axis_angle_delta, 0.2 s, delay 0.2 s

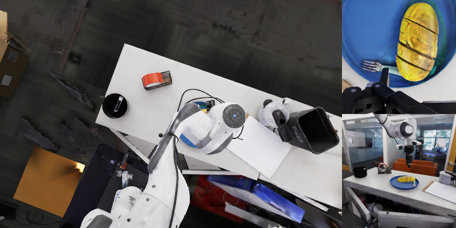R 583 -156 142, 1 1 -100, 82 57 1, 88. Camera 487 -8 1003, 4 2 -100, 44 -90 0

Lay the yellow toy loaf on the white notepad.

position: -0.1 1.6 0.5; rotation: -0.12 -0.07 -0.99 3.5
